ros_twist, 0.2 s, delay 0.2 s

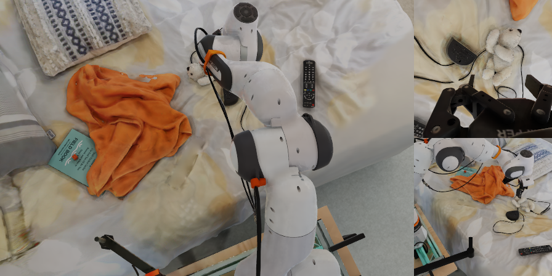R 733 -146 182, 20 7 -98, 92 33 21, 89. Camera 96 172 1396, 29 -12 -95, -37 -93 0

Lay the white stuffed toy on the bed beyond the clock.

twist: {linear: {x: 0.000, y: 0.000, z: 0.000}, angular: {x: 0.00, y: 0.00, z: 0.00}}
gripper: {position: 0.088}
